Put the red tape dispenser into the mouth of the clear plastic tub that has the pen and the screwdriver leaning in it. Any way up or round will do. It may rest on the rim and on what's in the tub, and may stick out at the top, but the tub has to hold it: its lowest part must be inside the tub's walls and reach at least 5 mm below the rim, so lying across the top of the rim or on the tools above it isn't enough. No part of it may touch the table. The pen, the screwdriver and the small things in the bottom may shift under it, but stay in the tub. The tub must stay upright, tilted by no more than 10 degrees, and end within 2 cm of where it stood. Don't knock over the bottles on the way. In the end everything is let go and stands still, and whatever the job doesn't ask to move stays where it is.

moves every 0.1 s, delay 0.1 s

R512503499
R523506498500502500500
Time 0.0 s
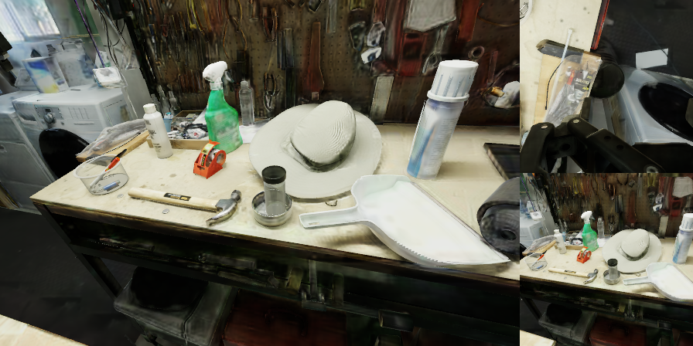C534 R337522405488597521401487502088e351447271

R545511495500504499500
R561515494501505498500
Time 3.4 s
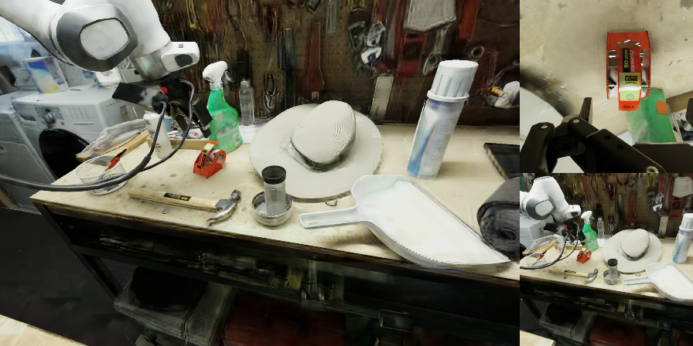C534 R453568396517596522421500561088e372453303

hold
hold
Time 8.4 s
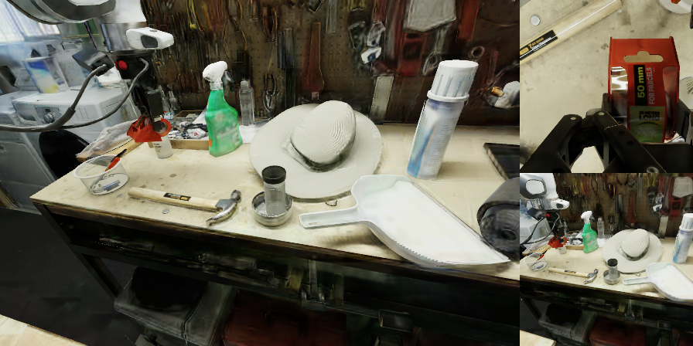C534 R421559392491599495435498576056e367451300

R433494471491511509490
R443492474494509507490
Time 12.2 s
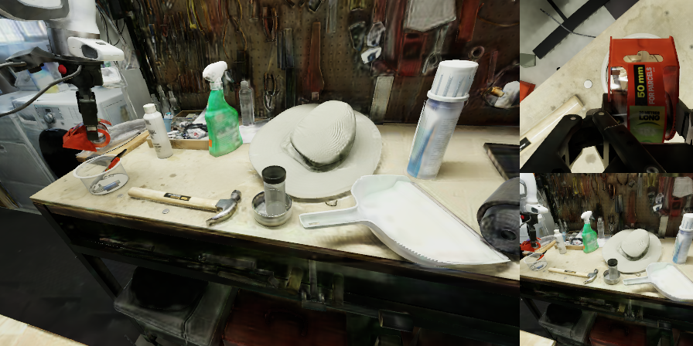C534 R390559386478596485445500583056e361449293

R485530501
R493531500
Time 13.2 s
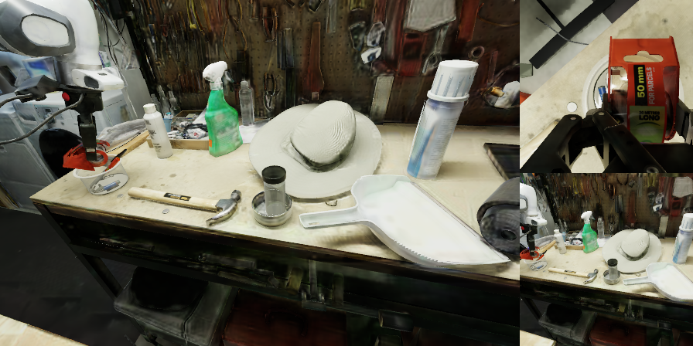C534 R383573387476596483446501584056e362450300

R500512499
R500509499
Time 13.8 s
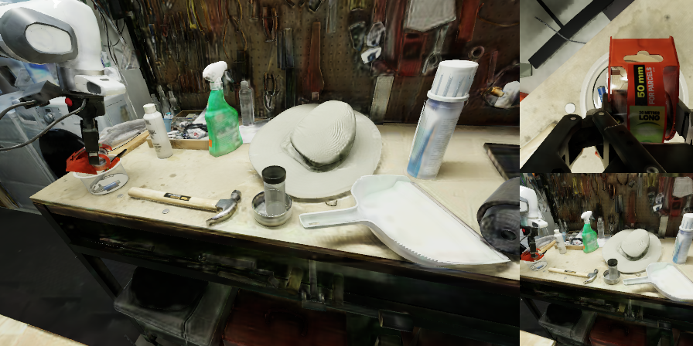C534 R384576387477596484446501584056e362451301

R499501498
R500500498
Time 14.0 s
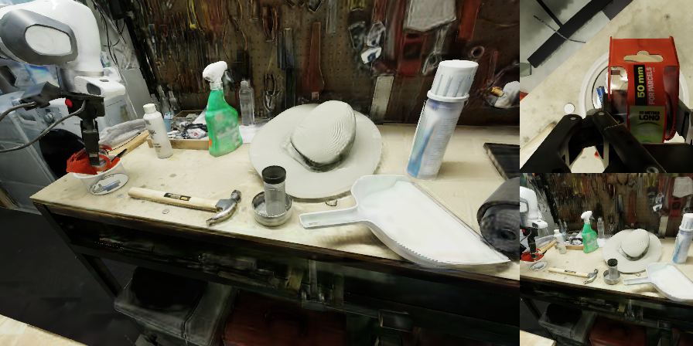C534 R383576387477596484446501584056e362451301

R500499498
R501499498
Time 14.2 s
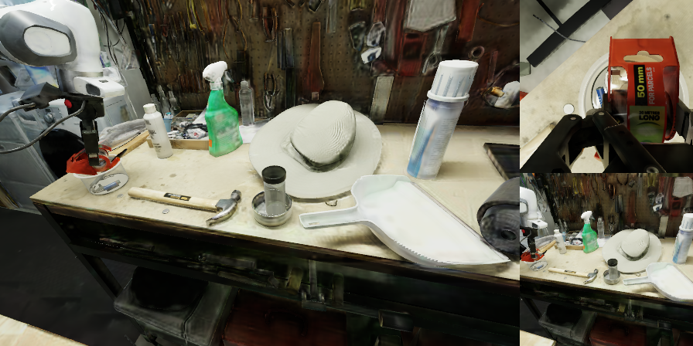C534 R383576387477596485446501584056e362451301

R500499498
R500498499
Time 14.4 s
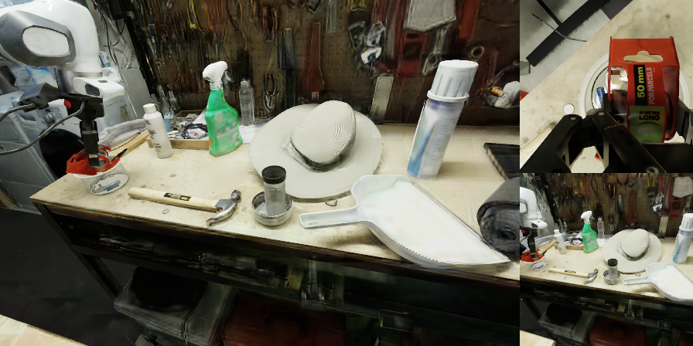C534 R383577387477596485446500584056e362451300

R501498499
R501498500
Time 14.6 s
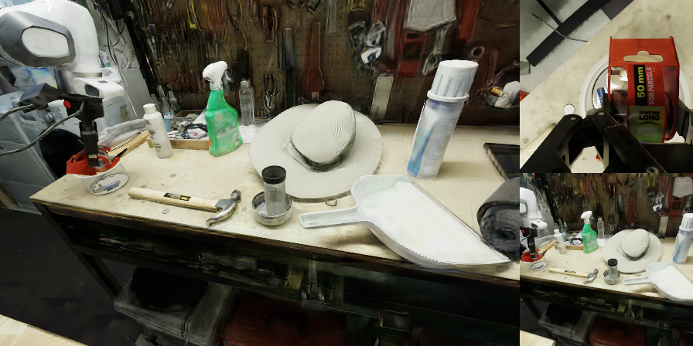C534 R383577387477596485446500584056e362451300

R501498500
hold
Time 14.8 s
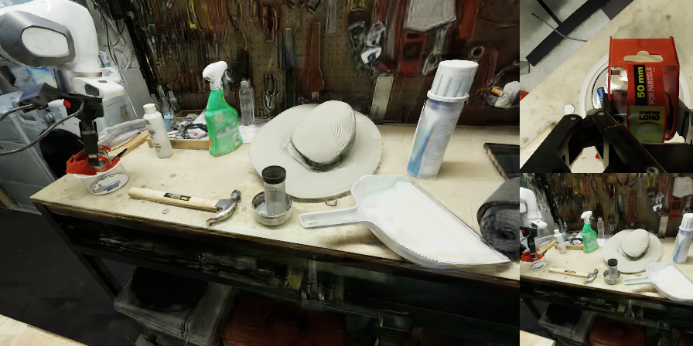C534 R383576387477596485446500584056e362451300

hold
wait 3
R501500499500501501532
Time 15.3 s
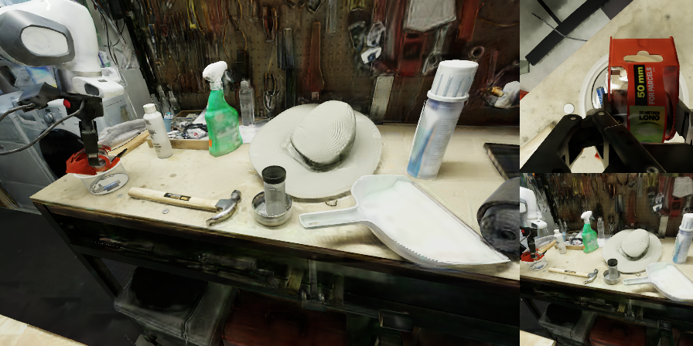C534 R383576387477596485446500584056e362451300

R500500499500501501532
R500500499500501501532
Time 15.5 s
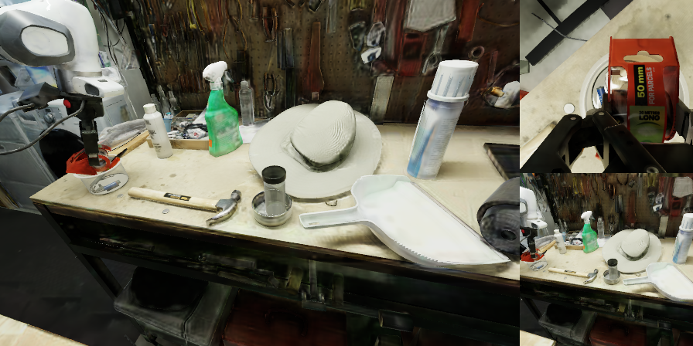C534 R383576387477596485446500584060e362451300

R499500499499500500525
R499500499499500500516
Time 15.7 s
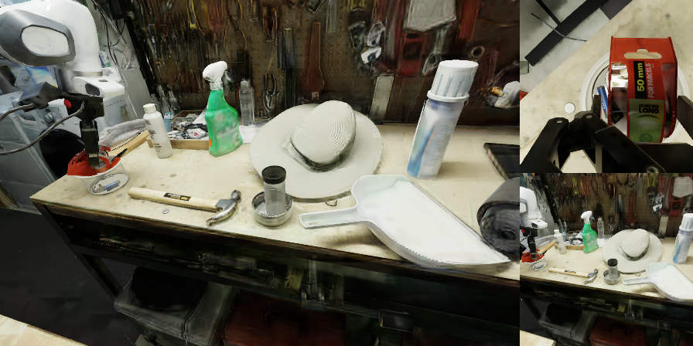C534 R384576387477596486446500584077e362450300

R499500499499500500507
hold
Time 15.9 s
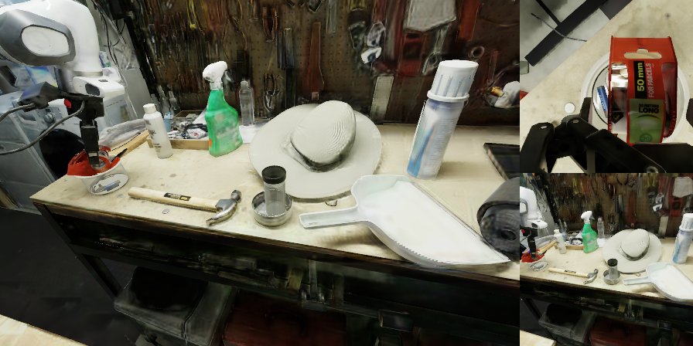C534 R384576387477596486446500584088e362450300

hold
hold
hold
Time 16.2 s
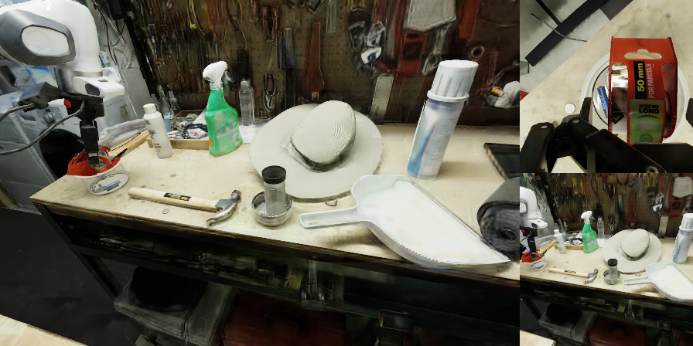C534 R384576387477596485446500584088e362450300

hold
hold
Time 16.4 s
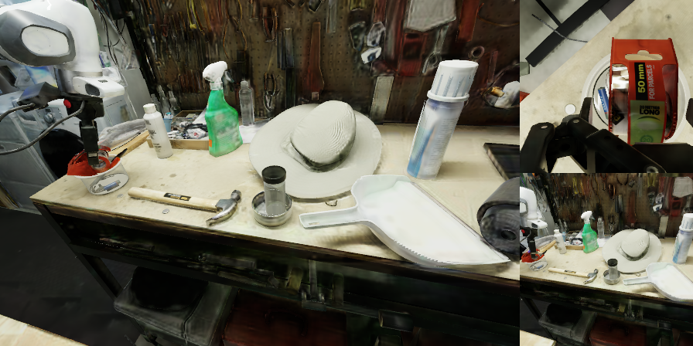C534 R383576387477596485446500584088e362450300

hold
R500487501
R500474501
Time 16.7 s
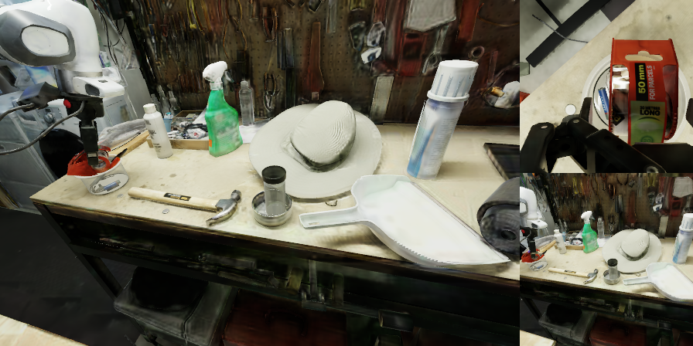C534 R383576386477596485446500584088e362450300

R500454501
R501439501
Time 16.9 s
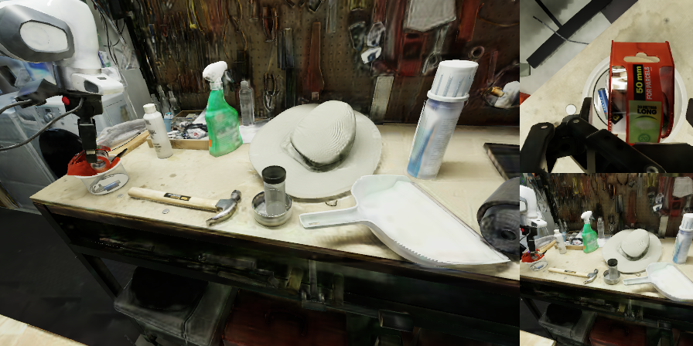C534 R383573387476596484446500584088e362450299

R502442500
R503452499
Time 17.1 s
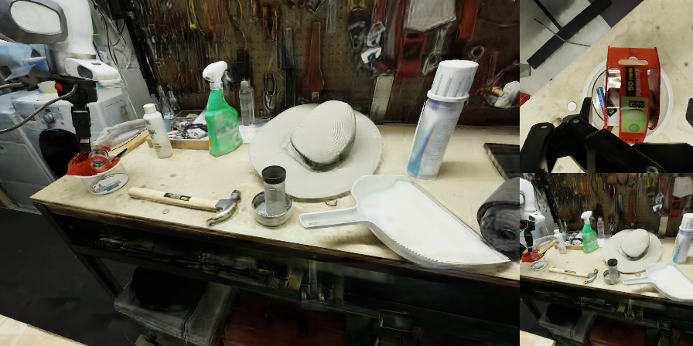C534 R382564387475596485445499584088e361449295

R504472499
R504489499
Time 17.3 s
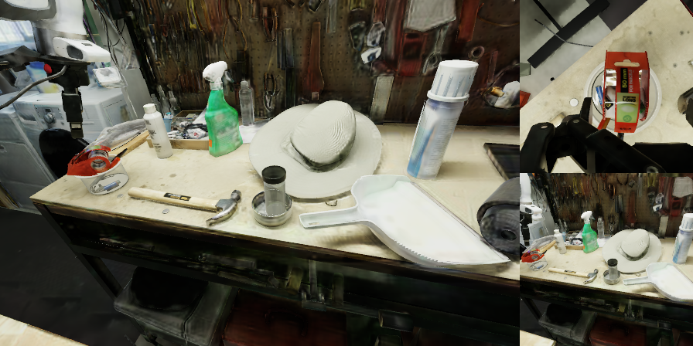C534 R382556387475596486445498583088e360448291

R505499500499502498500
R505503500498502498500
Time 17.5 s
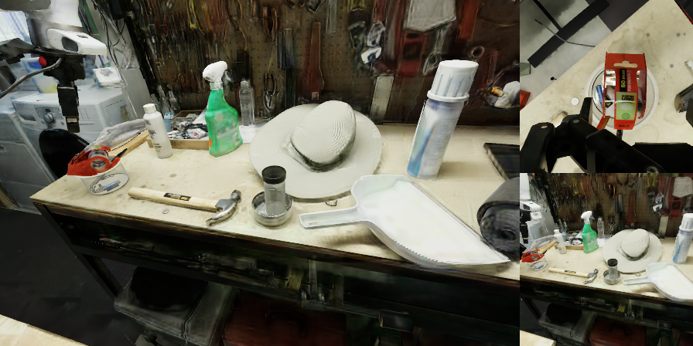C534 R382554387475596486445498583088e360448290

R505503500498502498500
R505503500498502498500
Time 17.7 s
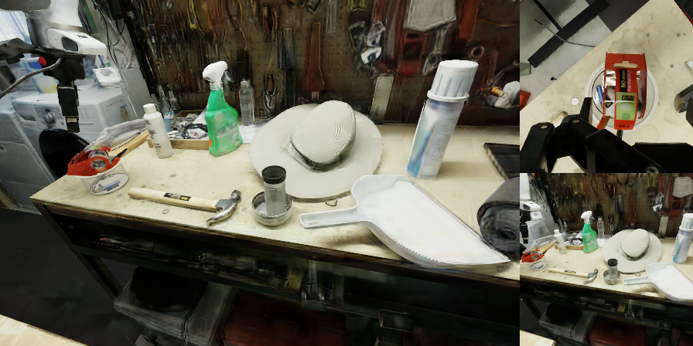C534 R382554387475596486445498584088e360448290

R504503501
R503503501
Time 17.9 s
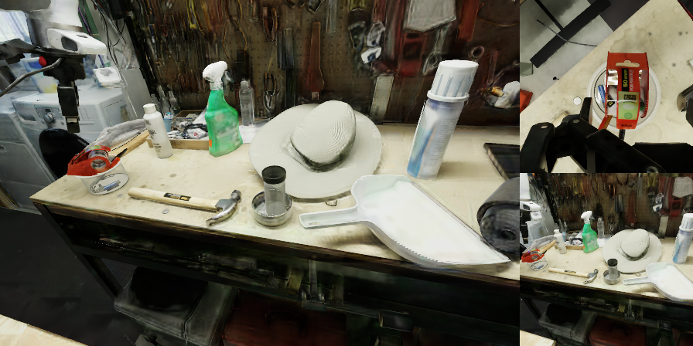C534 R383554386476596485446499584088e360448290

R502503502
R502502502
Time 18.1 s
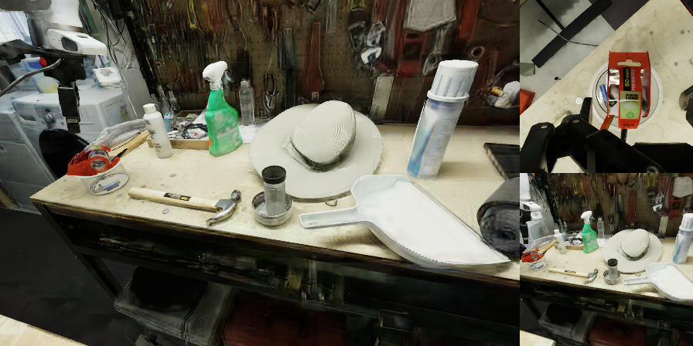C534 R383555386477596485446500584088e360448290

R501500503
R501499502
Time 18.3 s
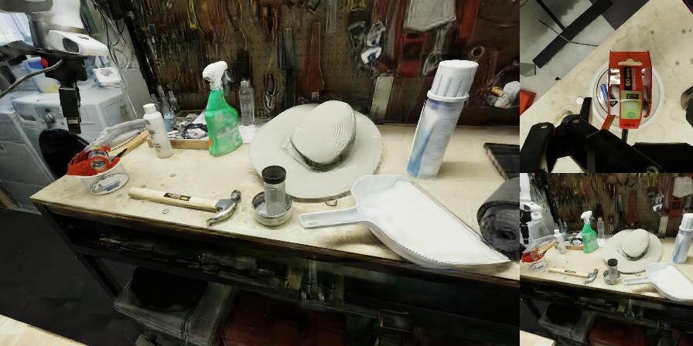C534 R383555386477596485447501584088e360448291

hold
hold
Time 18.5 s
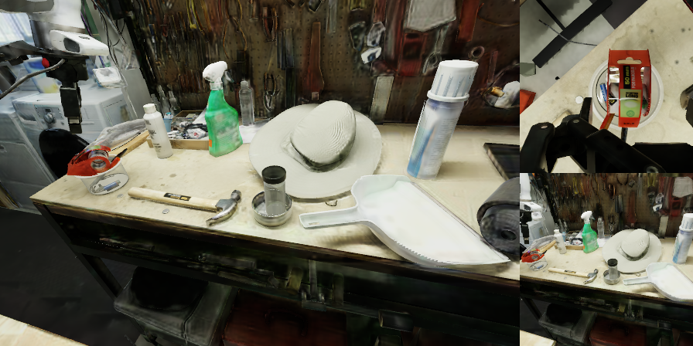C534 R383555387477596485447500585088e360448291

hold
hold
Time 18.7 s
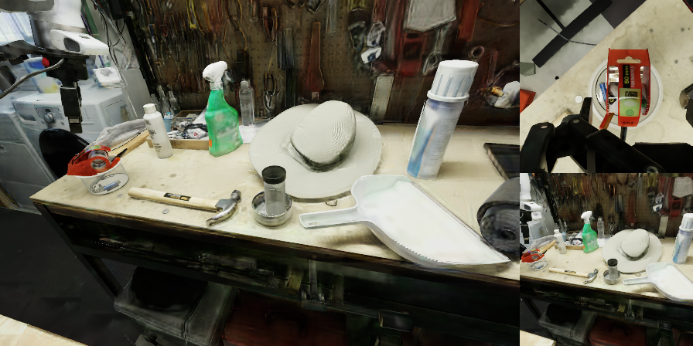C534 R383555387477596485447500585088e360448291

hold
hold
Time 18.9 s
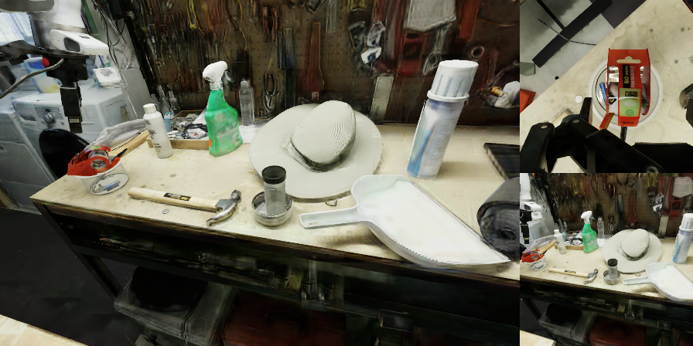C534 R383555387477596485447500585088e360448291

hold
hold
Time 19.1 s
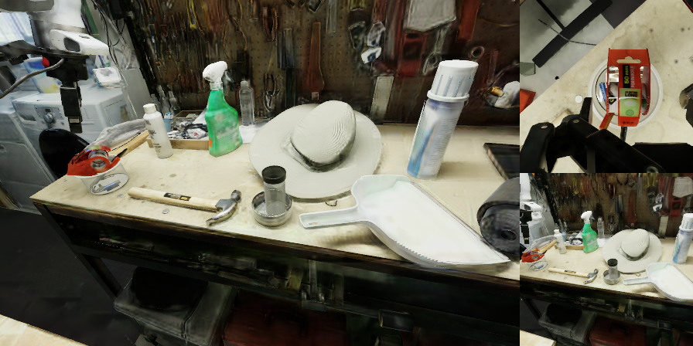C534 R383555387477596485447500585088e360448291

hold
hold
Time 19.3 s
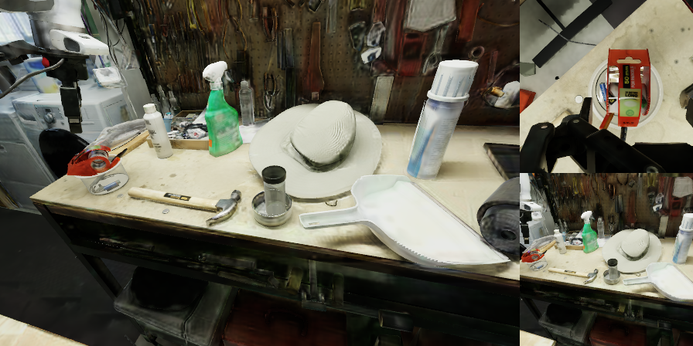C534 R383555387477596485447500585088e360448291

hold
hold
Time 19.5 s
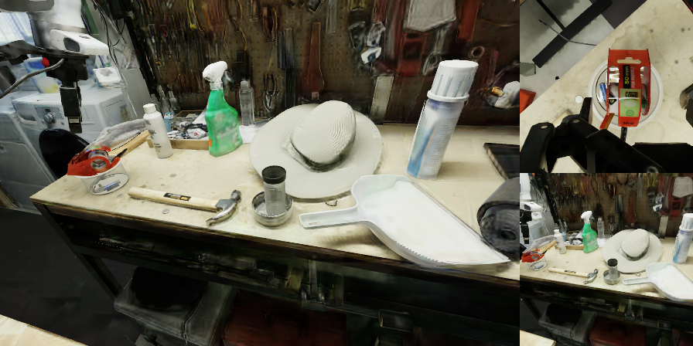C534 R383555387477596485447500584088e360448291

hold
hold
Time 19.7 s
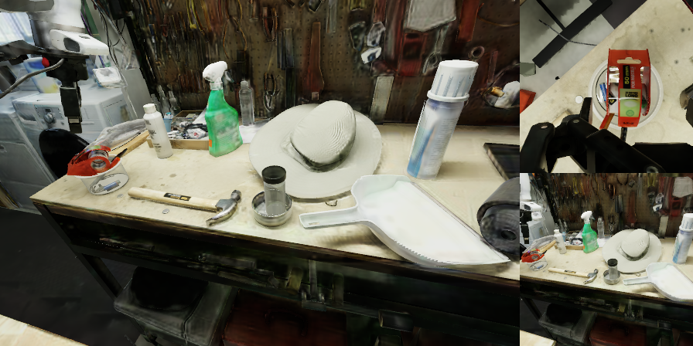C534 R383555387477596485447501584088e360448291

done
